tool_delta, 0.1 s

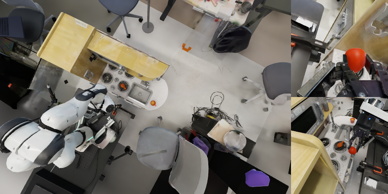R -437 1040 157, -57 64 51, 30 -42 86, 37. Camera 1275, 0 100 8, 100 0 0

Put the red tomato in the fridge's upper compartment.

R553500497496504498463
